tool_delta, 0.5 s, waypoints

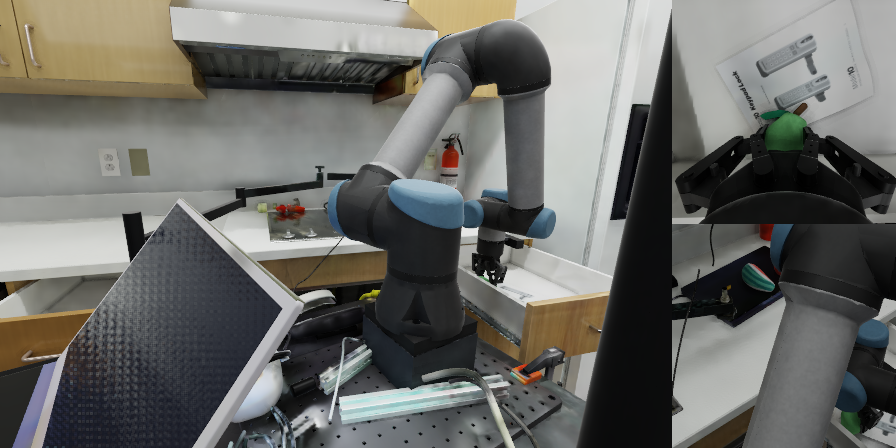R 472 429 937, 1 100 0, 21 0 -98, 49. Camera 503, 0 24 97, 100 0 0

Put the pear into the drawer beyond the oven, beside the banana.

R472504349501500489460
